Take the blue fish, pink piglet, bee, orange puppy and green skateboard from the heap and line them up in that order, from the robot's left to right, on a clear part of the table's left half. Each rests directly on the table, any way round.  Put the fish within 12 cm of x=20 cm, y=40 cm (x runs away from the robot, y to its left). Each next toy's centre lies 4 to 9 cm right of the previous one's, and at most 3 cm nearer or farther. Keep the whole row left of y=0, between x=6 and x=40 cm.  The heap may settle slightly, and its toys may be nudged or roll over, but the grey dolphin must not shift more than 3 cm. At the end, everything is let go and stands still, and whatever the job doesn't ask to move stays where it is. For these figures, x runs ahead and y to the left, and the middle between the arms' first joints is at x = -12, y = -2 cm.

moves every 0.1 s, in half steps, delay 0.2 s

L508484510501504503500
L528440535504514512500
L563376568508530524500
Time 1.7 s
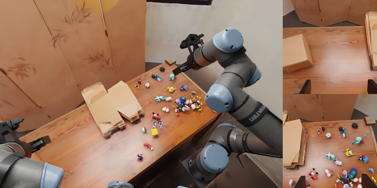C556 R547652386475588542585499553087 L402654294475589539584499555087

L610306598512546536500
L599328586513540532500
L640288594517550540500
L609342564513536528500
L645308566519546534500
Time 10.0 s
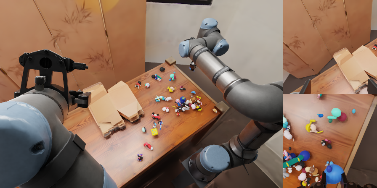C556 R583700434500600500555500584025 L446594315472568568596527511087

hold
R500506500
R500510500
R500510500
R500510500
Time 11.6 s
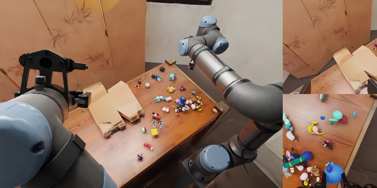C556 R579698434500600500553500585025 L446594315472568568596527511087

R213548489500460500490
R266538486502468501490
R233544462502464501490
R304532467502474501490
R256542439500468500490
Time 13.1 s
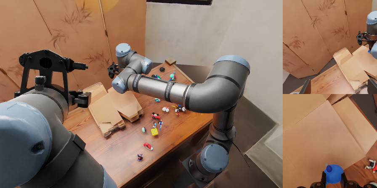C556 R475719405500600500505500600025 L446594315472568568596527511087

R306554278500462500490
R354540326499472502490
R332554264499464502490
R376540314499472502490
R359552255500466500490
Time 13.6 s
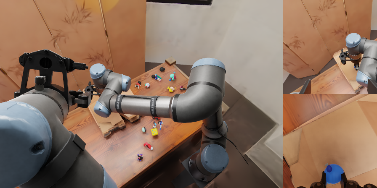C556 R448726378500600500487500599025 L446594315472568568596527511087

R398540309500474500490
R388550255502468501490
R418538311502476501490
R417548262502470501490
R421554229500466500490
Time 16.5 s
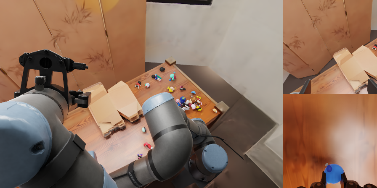C556 R416751279499600500446500584025 L446594315473568568596527511087

R500528500
R500520500501500498520
R500512500501500498520
R500508500501500498520
R499504502500500500520
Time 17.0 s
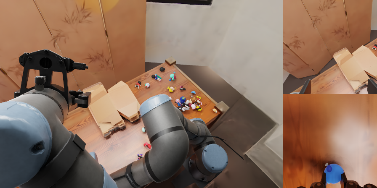C556 R416755279499600500446500584025 L446594315473568568596527511087

R499488502500500500519
R499472502
R499440502
R499408502
R499386502
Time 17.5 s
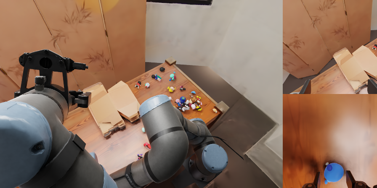C556 R416755279500600500446500584045 L446594315473568568596527511087

R499374502
R499400502
R500428500
R500458500
R500476500
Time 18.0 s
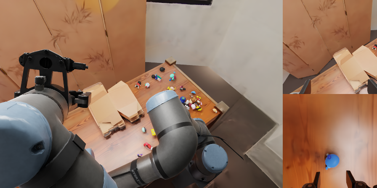C556 R416740279500600500446500584045 L446594315472568568596527511087

R500486500
R499492502
R499494502
hold
hold
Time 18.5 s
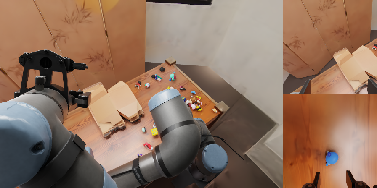C556 R416736279500600500446500584045 L446594315472568568596527511087

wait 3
R502500511500502500500
R508498543500506500500
R515492594500514500500
R533486655500522500500
R553478719500532500500
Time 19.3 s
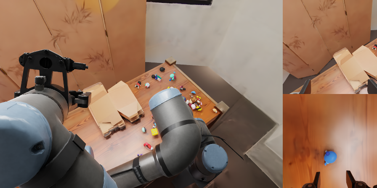C556 R416736281499600500447500585045 L446594315472568568596527511087

R583472776500540500500
R574478727500534500500
R603474759500540500500
R583482688500530500500
R621478732501538498500
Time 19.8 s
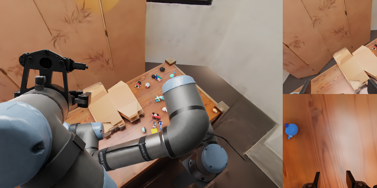C556 R423732312499600500461500592045 L446594315472568568596527511087

R598484676501530498500
R647480725501540498500
R621486672500530500500
R678482717500542500500
R643486665500532500500
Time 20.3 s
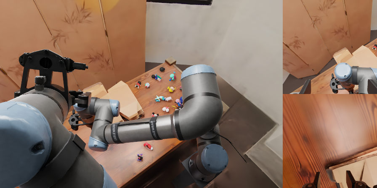C556 R439729344499600500478500598045 L446594315472568568596527511087

R703484702500544500500
R662488651500534500500
R725488678500546500500
R679492631500536500500
R744490650500546500500
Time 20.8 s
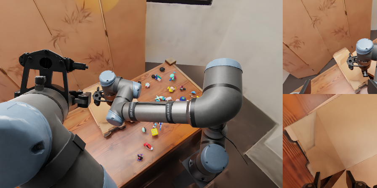C556 R464726373499600500498500600045 L446594315472568568596527511087

R692494609500536500500
R755494619500546500500
R697496583500536500500
R758498585500546500500
R699500558500534500500
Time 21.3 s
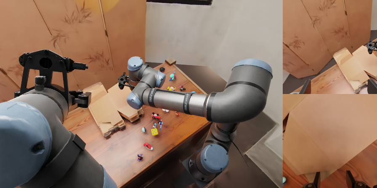C556 R496725393499600501519500598045 L446594315472568568596527511087

R752502553498544499500
R792504535498552499500
R742504522498544499500
R766508502500548500500
R773512477500550500500
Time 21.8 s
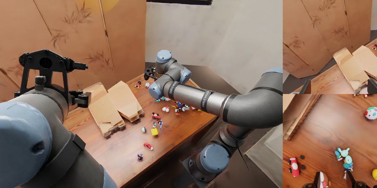C556 R532724404499600501541500591045 L446594315472568568596527511087

R714510475500540500500
R718512459500542500500
R709514443500542500500
R704516433500542500500
R687518426500540500500
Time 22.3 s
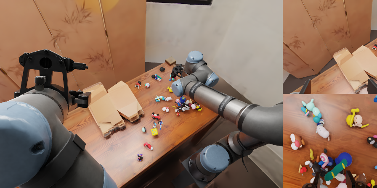C556 R569726402500600501561500579045 L446594315472568568596527511087

R655516431500534500500
R613514445500526500500
R570510462498516499500
R539506477498510499500
R520504487
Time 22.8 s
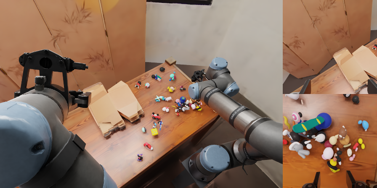C556 R595727393500600501575500566045 L446594315472568568596527511087

R510504492
R505504496
R502502497
hold
hold
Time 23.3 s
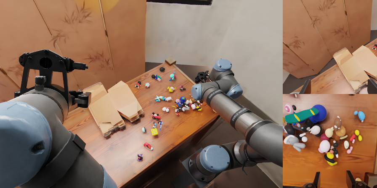C556 R598728391500600501577500564045 L446594315472568568596527511087

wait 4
R500512500
R500524500
R500536500
R500544500
R500548500
R500548500
R500546500
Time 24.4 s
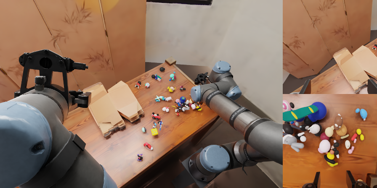C556 R599732390500600500577500564045 L446594315472568568596527511087

R500546500
R500546500
R500548500
R500548500
R500548500
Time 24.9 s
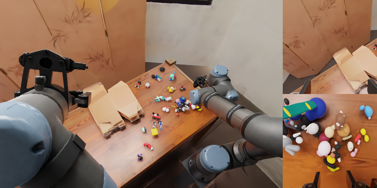C556 R599739390500600500577500564045 L446594315472568568596527511087

R500544500
R500544500
R500544500
R500546500
R500548500
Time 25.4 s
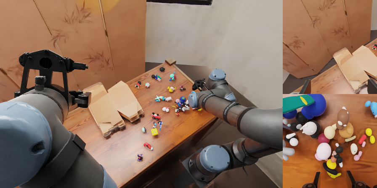C556 R599746390500600500577500564045 L446594315472568568596527511087

R499548502
R499544502
R499536502
R500528500
R500518500502500501460
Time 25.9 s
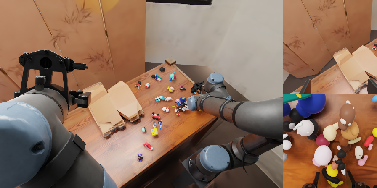C556 R599753390500600500577500564045 L446594315472568568596527511087

R500512500502500501460
R500506500500500500460
hold
R500502500500500500464
R500500500500500500467
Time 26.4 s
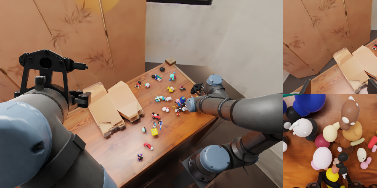C556 R599755390500600501577499564034 L446594315472568568596527511087

R500490500500500500467
R500478500500500500467
R500436500
R499396504
R499364504
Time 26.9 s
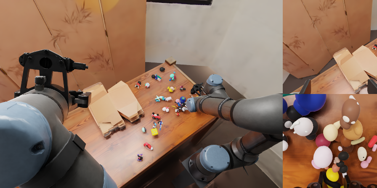C556 R599755390500600500577500564033 L446594315472568568596527511087

R501344503
R502334501
R500330500
R500326500
R500326500
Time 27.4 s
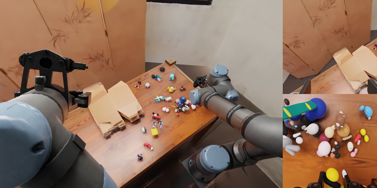C556 R599735390500600500577500564033 L446594315472568568596527511087

R500324500
R501324498
R501366498
R501408498
R500446500
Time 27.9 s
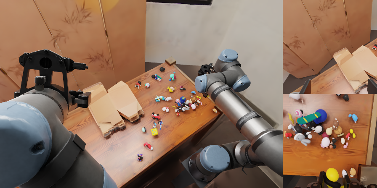C556 R599710391500600500577500564033 L446594315472568568596527511087

R500472500
R500488500
hold
R501506503
R501510503
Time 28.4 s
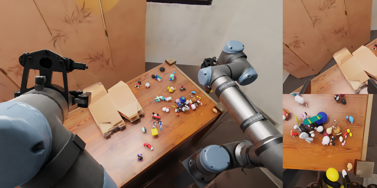C556 R599700390500600501577500564033 L446594315472568568596527511087

R501510503
R500510500
R500508500
R501504498
R500502500
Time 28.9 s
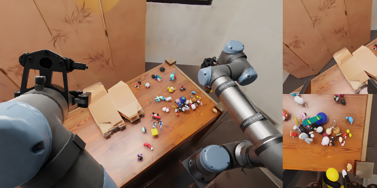C556 R599700391500600501577499564033 L446594315472568568596527511087

hold
R493498503500498500490
R476500511500494500490
R447504523500486500490
R409510536500478500490
R368516548500468500490
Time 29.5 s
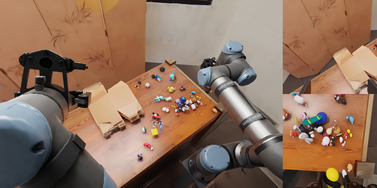C556 R598701391500600500577500564033 L446594315472568568596527511087

R325522553500458500490
R282528551500450500490
R241536541502444501490
R289528527502454501490
R263534508502450501490
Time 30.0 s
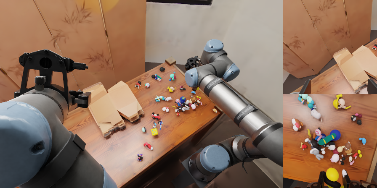C556 R577704398500600500564500577033 L446594315472568568596527511087

R235540485500444500490
R283532480500456500490
R248540455500448500490
R219548422500442500490
R271540430500452500490
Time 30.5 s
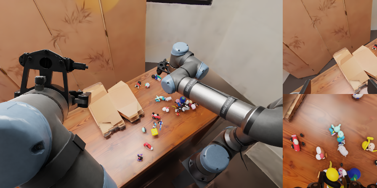C556 R541710399500600500541500591033 L446594315472568568596527511087

R243548392500446500490
R313536414500460500490
R281546374501452503490
R259556331501444503490
R302546354501454503490
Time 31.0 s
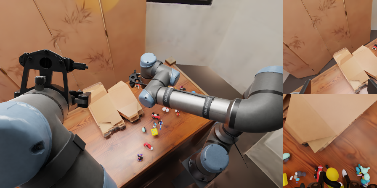C556 R506717387500600500516500599033 L446594315472568568596527511087

R287554313500448500490
R348540356500462500490
R334550315500454500490
R330558277500448500490
R364548313500458500490
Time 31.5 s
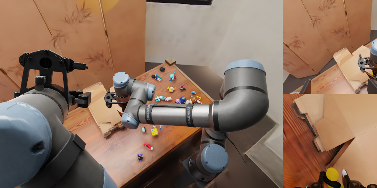C556 R475725364500600500491500600033 L446594315472568568596527511087

R366554284500454500490
R379556268500454500490
R409544314499464502490
R416546299499462502490
R431546302499464502490
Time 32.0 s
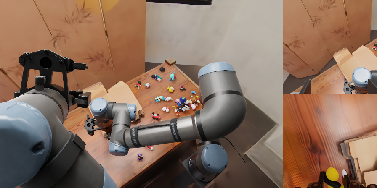C556 R454733333500600500468500595032 L446594315473568568596527511087

R440544303500464500490
R453540323500468500490
R467530364500476500490
R480518410500484500490
R487510446500492500490
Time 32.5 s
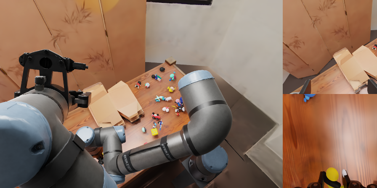C556 R444740305500600500451500587032 L446594315473568568596527511087

R493502471
R495500485
R495498492
R496498495
R497498498
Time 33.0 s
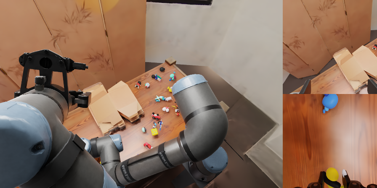C556 R442742296500600500446500584032 L446594315473568568596527511087

hold
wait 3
R502512501
R502524501
R500536500
R502544501
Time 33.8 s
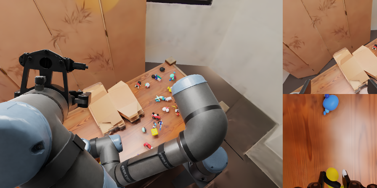C556 R442742296500600500446500584032 L446594315473568568596527511087

R502544501
R502546501
R502548501
R502548501
R502550501
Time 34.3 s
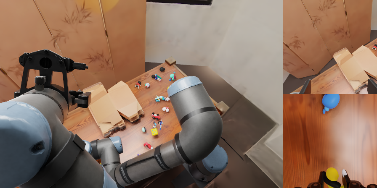C556 R442748296500600500446500584032 L446594315473568568596527511087

R502546501
R502540501
R502532501
R502522501500500500514
R503514499500500500514
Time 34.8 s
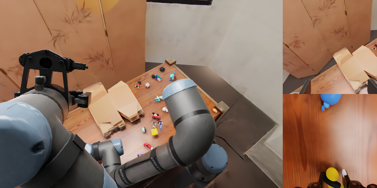C556 R442755296500600500446500584032 L446594315473568568596527511087

R503508499500500500514
R502504501500500500514
R502488501500500500514
R502472501
R502430501
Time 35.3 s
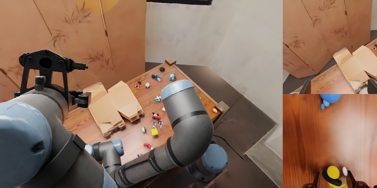C556 R442757296500600500446500584046 L446594315473568568596527511087

R500390500
R500358500
R500340500
R500372500
R500408500
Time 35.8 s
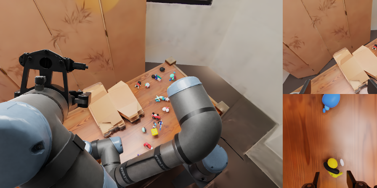C556 R442746296500600500446500584046 L446594315473568568596527511087

R500446500
R500472500
R500486500
R500492500
R500494500
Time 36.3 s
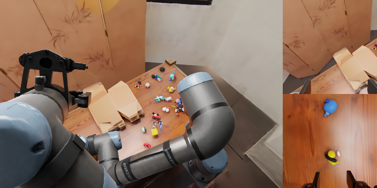C556 R442733296500600500446500584046 L446594315473568568596527511087

hold
hold
hold
hold
hold
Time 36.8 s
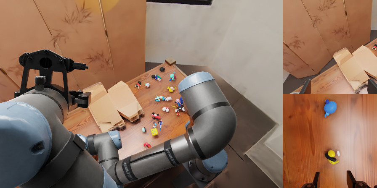C556 R442732296500600500446500584046 L446594315472568568596527511087

R502502511500502500500
R510498543501512503500
R523492589501528503500
R545486647499548504500
R573480703501570506500
R607476754500588507500
R594480707501574506500
R625480732501586506500
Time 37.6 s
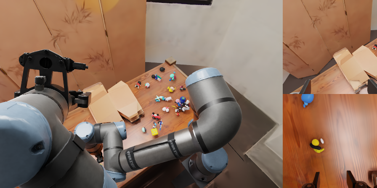C556 R446730312498600500462499593046 L446594315472568568596527511087

R664478750502600508500
R639484701501582506500
R684482723502598508500
R642488660501574506500
R693488681500592507500
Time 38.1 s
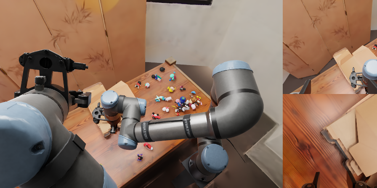C556 R465727347495600502507498600046 L446594315472568568596527511087

R650492632501570506500
R707492654502592508500
R759494660502610508500
R720496627503592507500
R762498621502606508500
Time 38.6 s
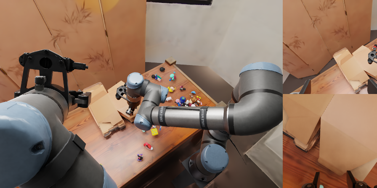C556 R491725372493600506549499587046 L446594315472568568596527511087

R696500580503578507500
R736502573503594507500
R768506558503606509500
R721506542503588507500
R744510525505596508500
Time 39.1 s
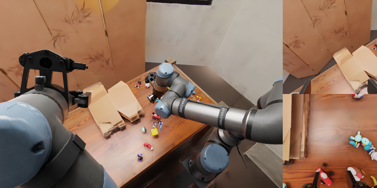C556 R526724390493599511585500553046 L446594315472568568596527511087

R747512506505600508500
R756516488506604509500
R699512484505582508500
R685514473505578508500
R661514466503568507500
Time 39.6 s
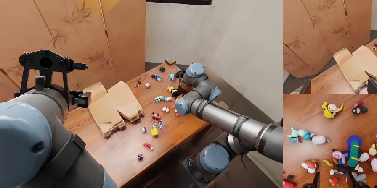C556 R563725394495599516600504504046 L446594315472568568596527511087

R640514465504562505500
R609512468502548504500
R573508476503532502500
R543506485502520501500
R523504491500510500500
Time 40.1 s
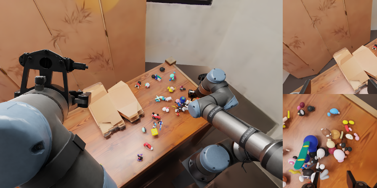C556 R586727390498598519595508469046 L446594315472568568596527511087

R512504496
R507502497
R504502498
R504502498
hold
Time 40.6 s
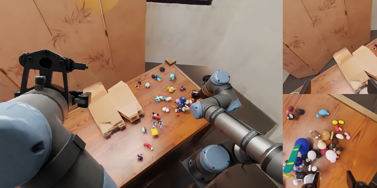C556 R590727389499598520593508464046 L446594315472568568596527511087

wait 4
R498512503
R498524506
R497534508
R498540511
R498544511
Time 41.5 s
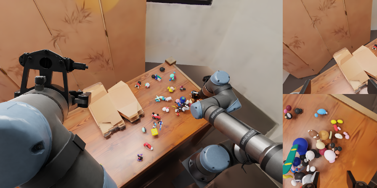C556 R591729388500598519593508463046 L446594315473568568596527511087

R500546512
R499544509
R499544509
R499544509
R499546509
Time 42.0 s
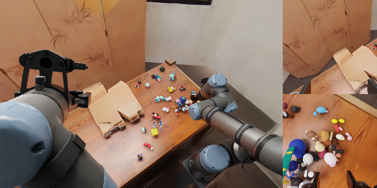C556 R590735390500598519593508464046 L446594315473568568596527511087

R498546511
R498548511
R499542509
R499542509
R499542509
